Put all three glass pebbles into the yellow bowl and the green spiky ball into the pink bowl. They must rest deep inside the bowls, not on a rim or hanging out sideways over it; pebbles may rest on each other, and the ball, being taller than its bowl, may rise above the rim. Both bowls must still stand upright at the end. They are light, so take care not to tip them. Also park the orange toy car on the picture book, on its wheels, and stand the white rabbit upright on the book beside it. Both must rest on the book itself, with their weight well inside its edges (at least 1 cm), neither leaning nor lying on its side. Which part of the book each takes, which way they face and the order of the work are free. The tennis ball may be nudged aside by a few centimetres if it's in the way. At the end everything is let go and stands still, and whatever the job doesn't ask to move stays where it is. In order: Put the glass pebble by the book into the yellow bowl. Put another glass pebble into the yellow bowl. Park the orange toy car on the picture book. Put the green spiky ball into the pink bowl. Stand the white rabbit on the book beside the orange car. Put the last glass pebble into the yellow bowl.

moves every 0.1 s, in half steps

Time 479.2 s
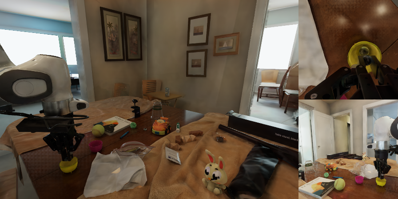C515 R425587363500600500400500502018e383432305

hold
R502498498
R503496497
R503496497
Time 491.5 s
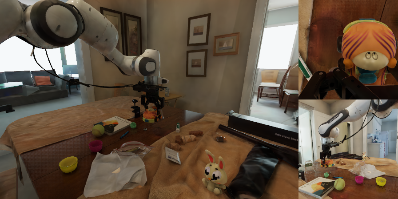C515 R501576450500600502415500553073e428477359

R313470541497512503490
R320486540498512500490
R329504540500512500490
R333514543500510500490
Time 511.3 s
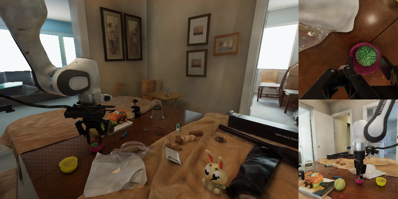C515 R440588392500600501400500496049e399437325

R500458500500494500500
R522428489500488500528
R541402474498482502528
R581388447497478503525
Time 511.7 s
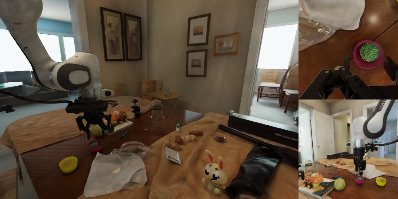C515 R442583392502600501400502493061e397436322

R613386426499476504516
R636398413499476506507
R643414407499474506500
R644428409500472508500
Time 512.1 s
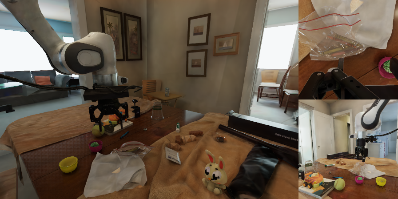C515 R465568379504600500402504481077e394433312

R645440413500470508500
R645448415500468508500
R650456418500468508500
R655466421498468511500
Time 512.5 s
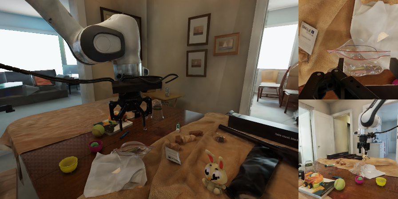C515 R485560366504600500405504471077e397434310

R659474422498468511500
R662480425500468510500
R664486427503468512500
R665492429503470512500
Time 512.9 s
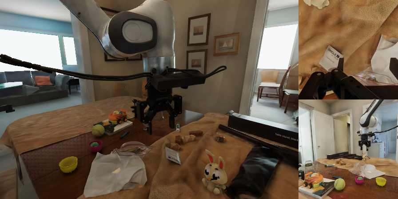C515 R508556352505600499409504458077e406436312

R666496428503472512500
R656504437505472511500
R648512445505474511500
R622520461506476511500
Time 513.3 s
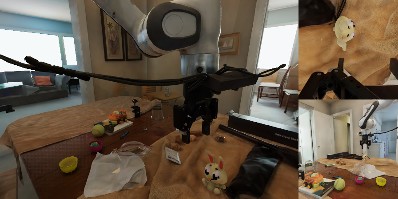C515 R534555337504600497415502448077e422444316

R603524473506478511500
R570524491508482510500
R546518502508486510500
R525510513510490508500
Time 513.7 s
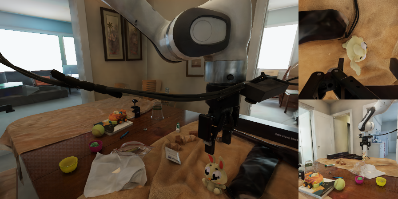C515 R545559332503600496418500443077e431450317

R510502516510492508500
R502498518510492508500
R498498517510494508500
R496498517510494510500
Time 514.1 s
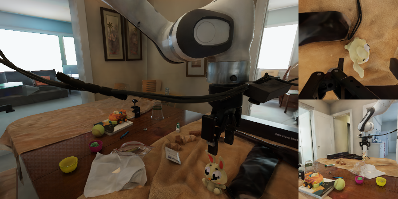C515 R546559332503600496418500443077e432451317

R495500515510494510500
R499500513510494506500
R502500508507496505500
R501502506
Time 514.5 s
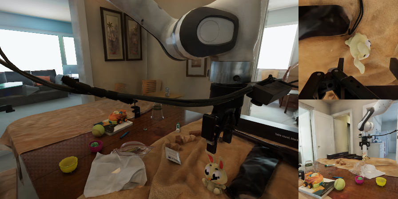C515 R545559333500600500419500441077e433452317

hold
hold
hold
hold
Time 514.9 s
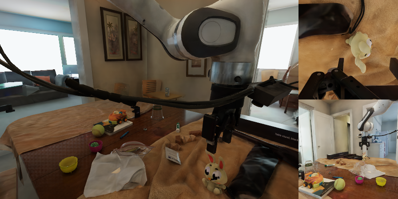C515 R546559334499600501420500440077e434453317

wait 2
R497522497498504498500
R495546497498508498500
R495576497498510498500
R498598498500510498500
R502596500499510496500
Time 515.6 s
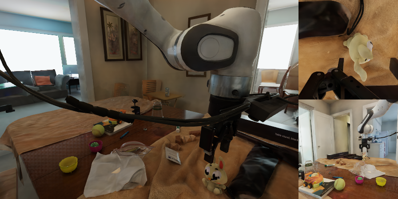C515 R544568334497600500419498441077e437455318

R504586499499508494500
R504560501501506494500
R505538503501506494500
R502518502501506494500
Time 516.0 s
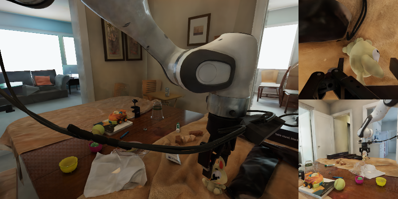C515 R544578334497600500419497442077e440459319

R504506501501506494500
R504502501501506494500
R502500502501506494500
R502500502501506494500
R503500503501504494500
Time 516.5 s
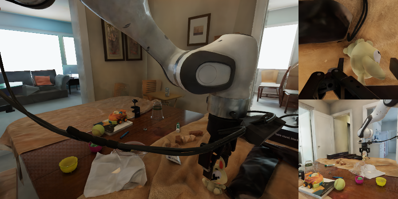C515 R545578334498600500418498443077e440459319

R500502502501504494500
R496502501
R494500499
R493496497
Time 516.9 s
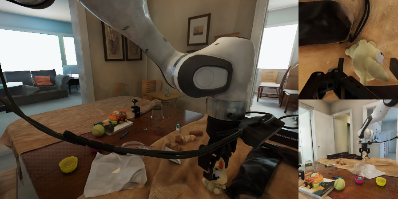C515 R545579334500600501417500444077e440459319

R494492499
R496492499
R498494498
hold
